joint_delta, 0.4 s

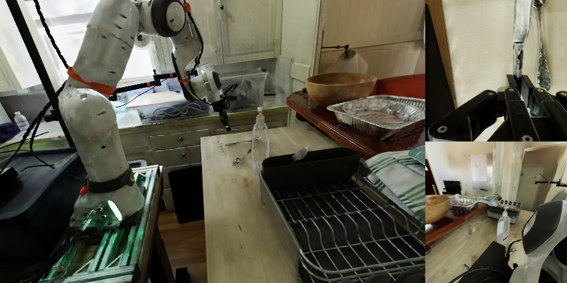R joints 32 35 18 -110 -45 144 -87, 444 465 72, 27 -7 -96, -18 -98 2, 10. Camera 288 -562 514, 5 90 -44, 99 -11 -10

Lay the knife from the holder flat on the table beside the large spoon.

R505567495545464537466490
